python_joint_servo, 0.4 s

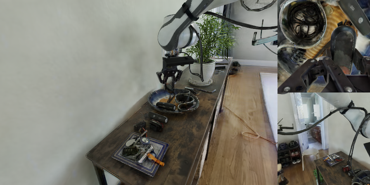R joints -19 41 -3 -90 4 133 20, 661 -253 111, 2 0 -100, 70 71 2, 41. Camera 371 422 437, 54 -73 -43, -82 -56 -8
arm.servo_j([-0.323, 0.724, -0.056, -1.563, 0.075, 2.320, 0.354])
arm.gripper.move(0.041)

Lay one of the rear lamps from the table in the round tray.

arm.servo_j([-0.352, 0.930, -0.049, -1.317, 0.055, 2.257, 0.273])
arm.gripper.move(0.001)
